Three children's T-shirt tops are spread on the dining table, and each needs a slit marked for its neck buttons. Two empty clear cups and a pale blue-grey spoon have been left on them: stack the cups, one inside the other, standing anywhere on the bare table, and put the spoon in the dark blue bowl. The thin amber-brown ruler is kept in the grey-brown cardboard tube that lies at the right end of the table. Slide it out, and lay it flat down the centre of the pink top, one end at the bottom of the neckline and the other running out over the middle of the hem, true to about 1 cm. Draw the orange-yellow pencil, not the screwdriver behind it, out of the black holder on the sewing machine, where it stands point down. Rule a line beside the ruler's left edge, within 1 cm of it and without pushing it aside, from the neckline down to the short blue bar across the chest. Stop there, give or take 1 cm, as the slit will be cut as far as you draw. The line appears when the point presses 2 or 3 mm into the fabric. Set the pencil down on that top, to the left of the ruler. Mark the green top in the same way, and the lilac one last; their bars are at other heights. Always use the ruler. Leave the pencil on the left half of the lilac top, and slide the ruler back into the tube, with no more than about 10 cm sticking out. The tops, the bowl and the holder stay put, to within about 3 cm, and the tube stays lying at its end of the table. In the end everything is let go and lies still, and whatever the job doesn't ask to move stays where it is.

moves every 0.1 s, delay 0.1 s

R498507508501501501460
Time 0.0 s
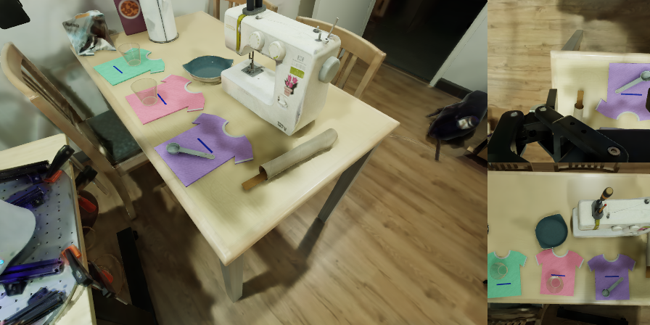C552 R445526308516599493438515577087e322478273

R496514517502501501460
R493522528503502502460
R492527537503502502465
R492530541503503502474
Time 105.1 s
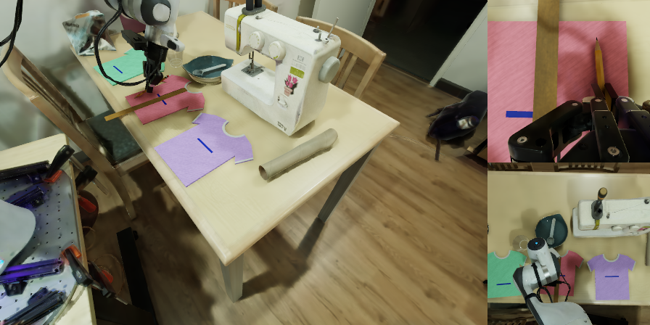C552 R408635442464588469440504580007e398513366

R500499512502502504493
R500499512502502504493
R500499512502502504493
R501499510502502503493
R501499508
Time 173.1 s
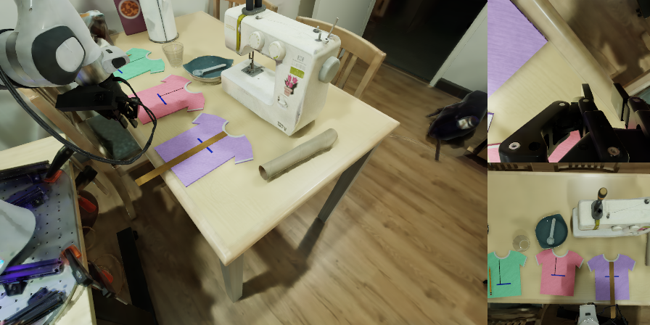C552 R412624383510599510401510500026e383467322

R491509534499483496500
R490509537499481495500
R493509530499484496500
R492509533498483495500
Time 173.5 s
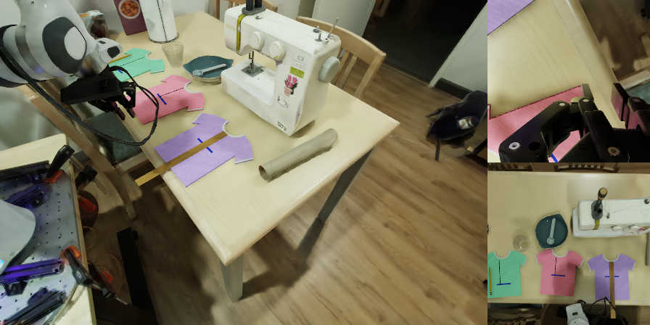C552 R408624394512598513403514482026e382468327

R492510536498481494500
R495509529497484495500
R494510532497482494500
R492510536497479494500
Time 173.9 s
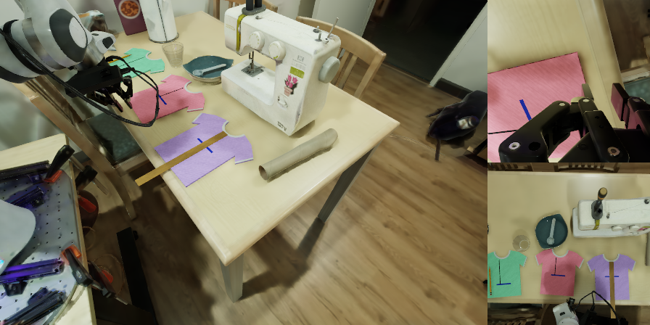C552 R403624403514598516408518467026e381470331

R494510530497483495500
R492510534497481494500
R490510537497479493500
R493510530497482494500
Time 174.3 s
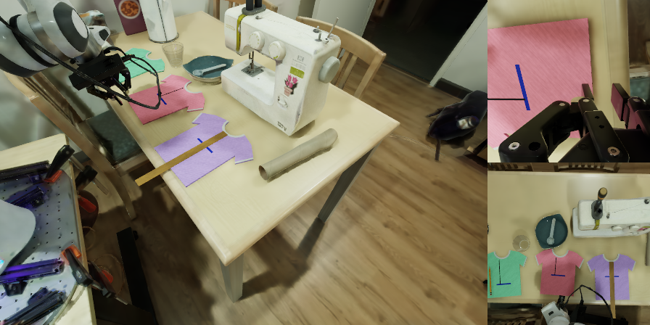C552 R400623411515597517414522453026e380471335

R491510534497481493500
R490510538496479492500
R493510531497482494500
R491511535497481493500
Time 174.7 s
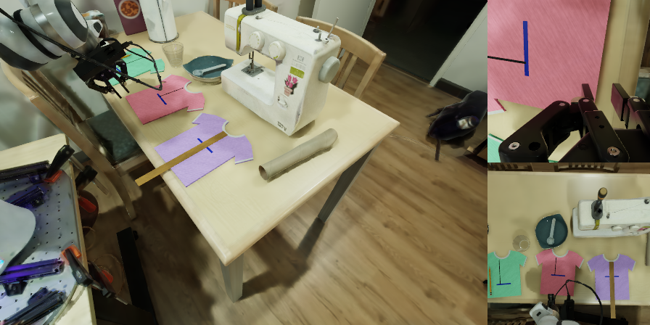C552 R396623420518597519426526438026e379474339

R490511538496479492500
R493511531497482493500
R490511536497481493500
R489511539496479492500
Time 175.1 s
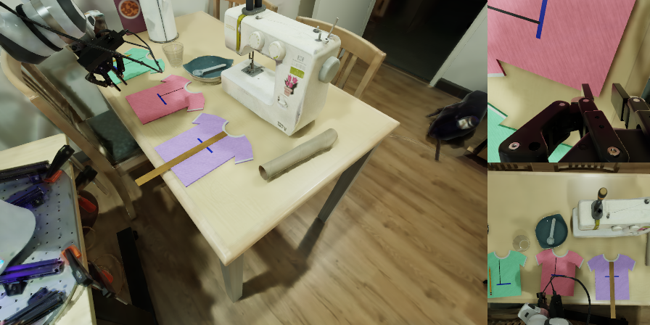C552 R391623431520596521441529424026e378476343

R493512532496483493500
R491512537496481492500
R490512540496479491500
R493512533497483493500
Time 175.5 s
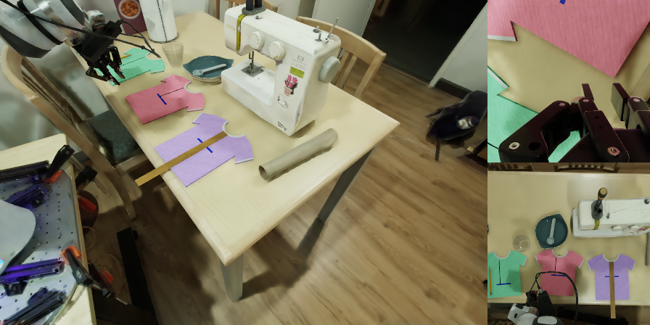C552 R386622440522595523458530415026e377479347

R491512537497481492500
R490512540496479491500
R493512534496483492500
R491512538496482492500
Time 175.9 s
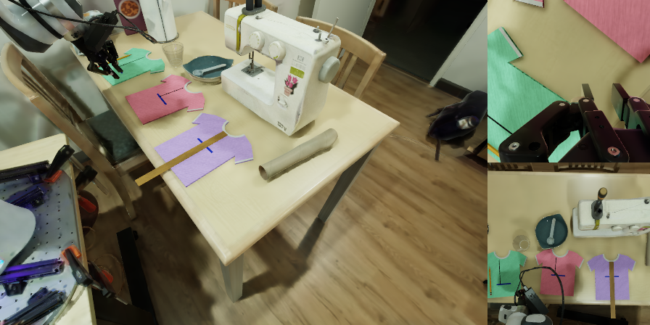C552 R383622449523594525474531409026e376482351

R489513541496480491500
R492513535497483492500
R491513538496482491500
R489514542496480490500
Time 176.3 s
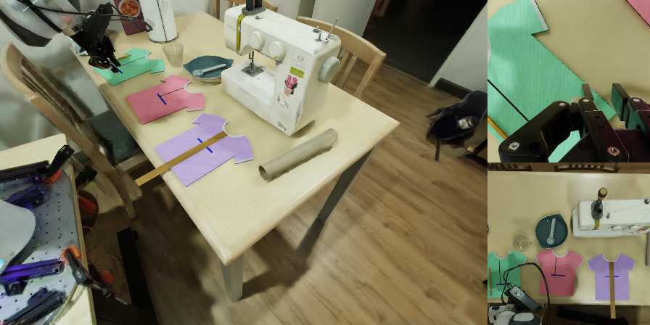C552 R378622459526593527494529405026e375487356

R492513536496483492500
R491514539496482491500
R490514542496480490500
R493514536496483492500
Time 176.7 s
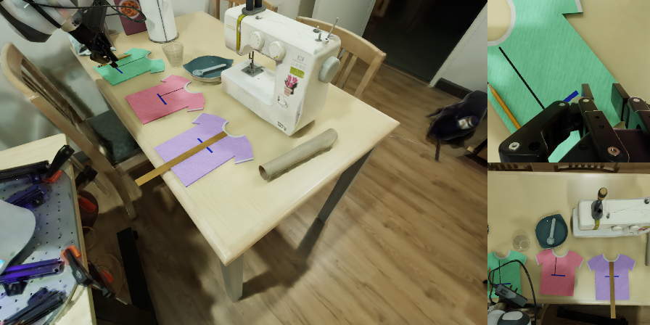C552 R373621469528592528512526404026e374492360

R490514540496482491500
R489514543495480490500
R492514537496484491500
R490516540496483491500
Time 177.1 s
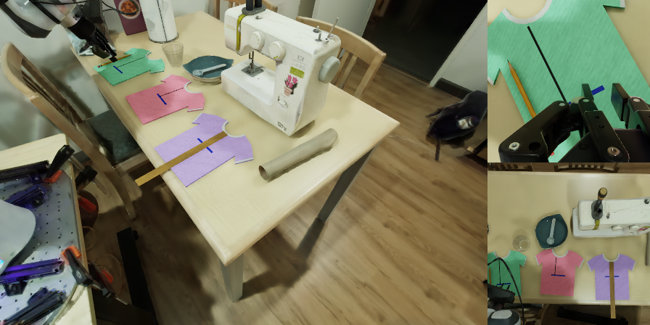C552 R369621478529591530531521407026e373497364

R489518544496481489500
R493518537497484491500
R492520538496484491500
R493521537496484491500
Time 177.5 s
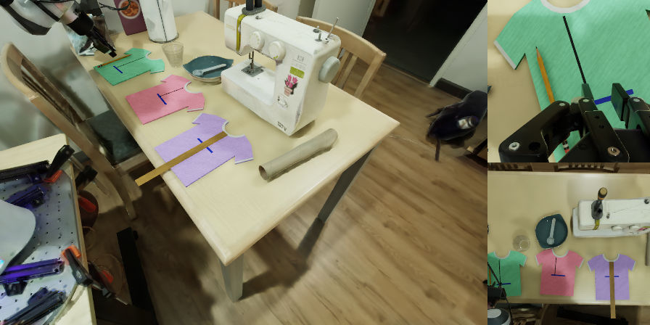C552 R365621487531590532545516412026e371504368

R493521537496485491500
R496519529497489493500
R497519526498490493500
R498519524498491493500
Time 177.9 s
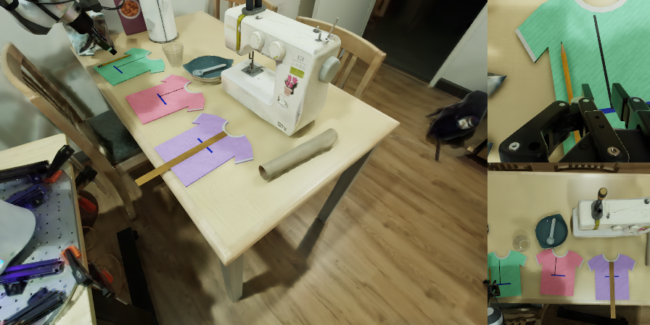C552 R362623494532589533558509419026e369511372

R499518522498491494500
R498517520498492494500
R499517518498493495500
R500516517498494495500
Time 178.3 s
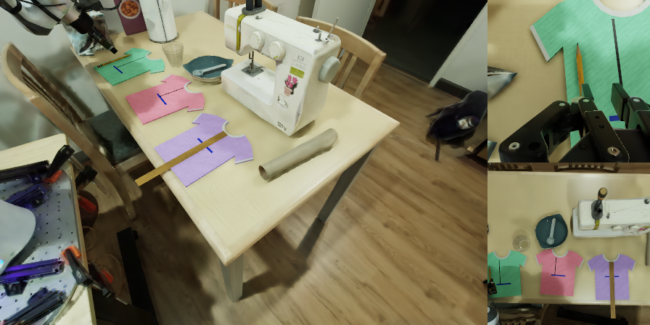C552 R360624500533588534565505424026e367517374

R500516516499494495500
R500516515499494495500
R500516513499495496500
R502515510499496496500
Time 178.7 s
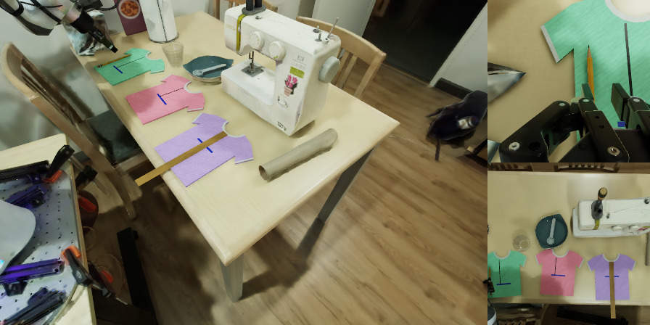C552 R359625502534587535568503427026e366521375

R503514507499498497500
R503514505499498497500
R503513504499498497500
R503513504
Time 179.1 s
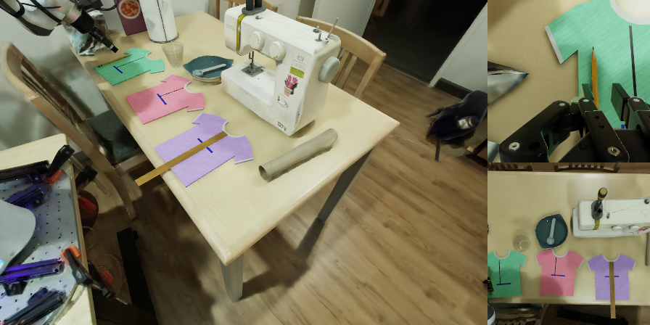C552 R359625504534587535569502428026e366523376

R502512504
R501509503
R501504502
hold
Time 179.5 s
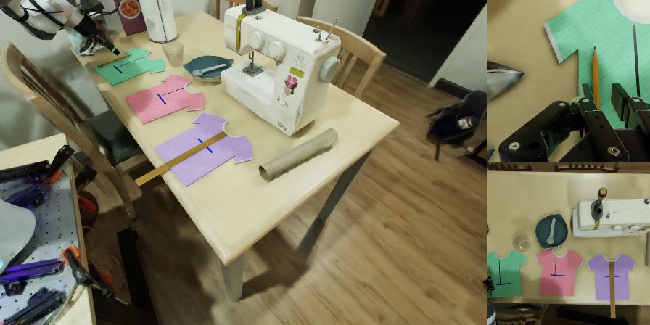C552 R359629505536587535570500429026e365527377

R500497501
R500497500
R499498499
R500500498
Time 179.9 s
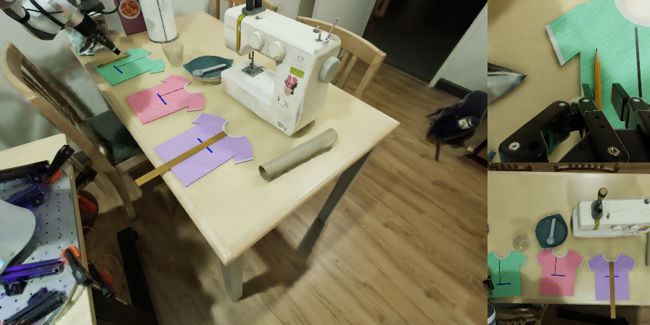C552 R360629505536586535571500429026e365527377

R500500498
R500500498
R500500498
R500500498
R500500498
R500500498
R500500498
R500500498
R500500498
R500500498
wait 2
R500498499
R501498499
R501502499
R502507499
R502511499
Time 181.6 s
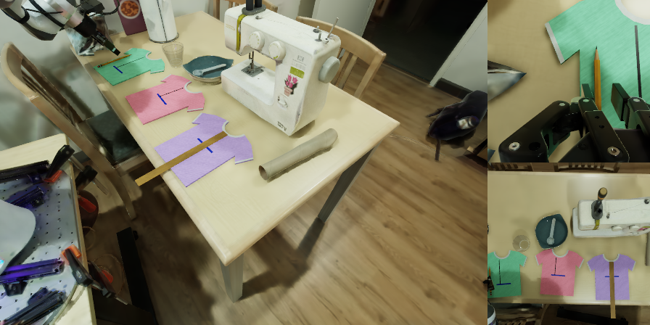C552 R359629505536587535571499429026e365527377

R503513500
R504514502
R504515503
R503516505
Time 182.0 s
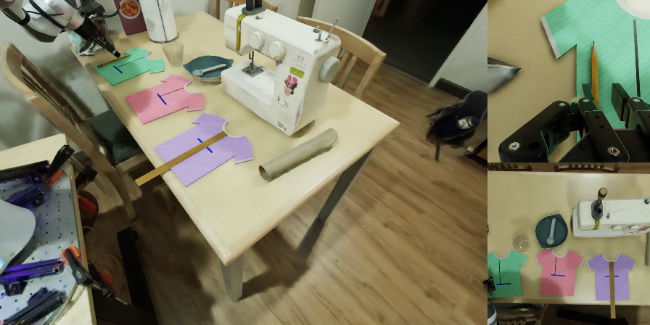C552 R360631503536587534571498429026e365528377

R502516505
R502514507503500501500
R501511508503500501500
R501508509504500501500
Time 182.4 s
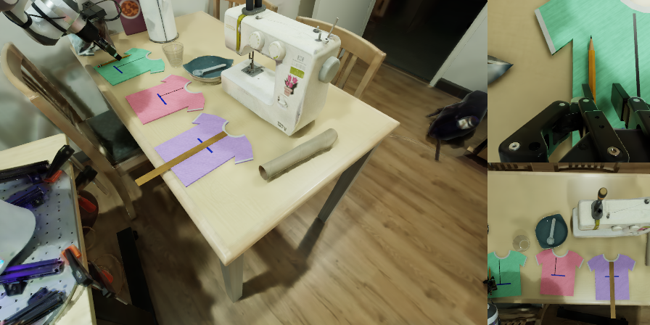C552 R360634502536587533571497429026e365529377

R501507509504500501500
R501506509504501501500
R501506509503501501500
R501506508503501501500
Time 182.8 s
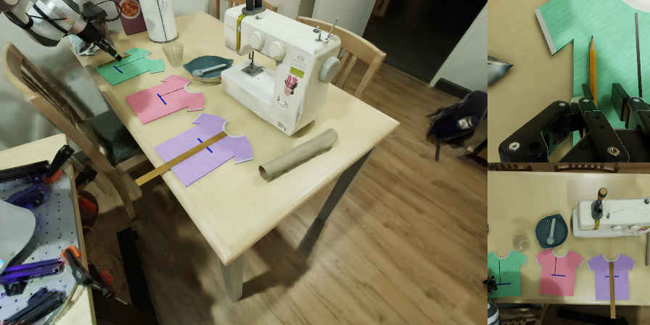C552 R360635503536587533571498429026e365529377

R500504507
R500502506
R500500504
hold
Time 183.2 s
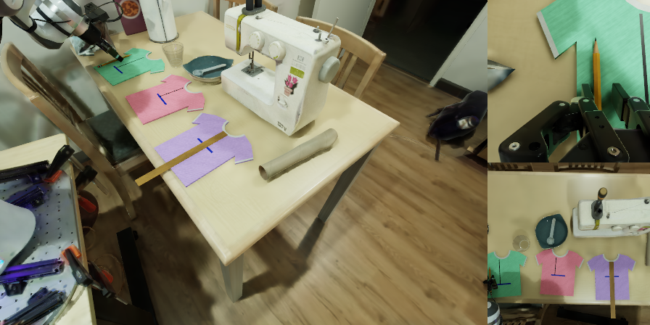C552 R361636504535587535570500429026e365531377

hold
hold
hold
hold
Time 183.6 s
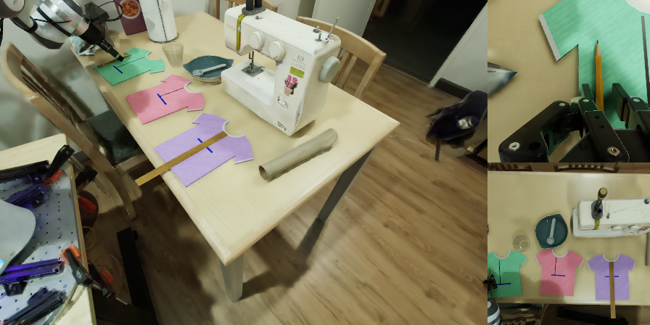C552 R360636505535587536570501429026e365532377

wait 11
R500500498499500500475
R500500498499500500475
R500500499499500500477
R500500499500500500487
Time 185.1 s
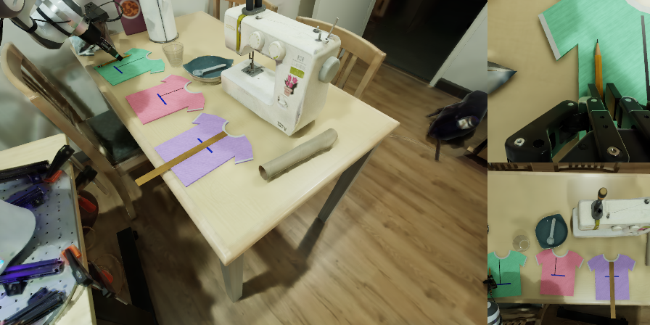C552 R360636505535587535570500429010e365532377

R499500499500499500494
R499500499500499500494
R499500499500499500494
hold
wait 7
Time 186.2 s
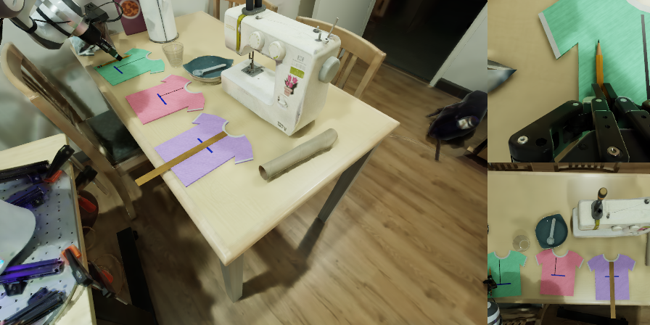C552 R360636505535587535570500429006e365532377

hold
hold
hold
hold
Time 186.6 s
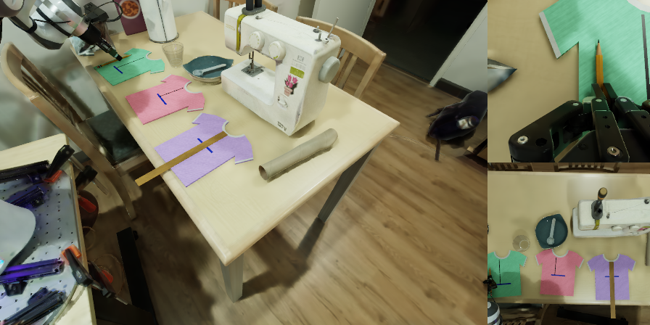C552 R360636504535587536571500429006e365531377

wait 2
R501493501
R501487501
R504476498502508503494
R506466495505515507494
R516465485507522510494
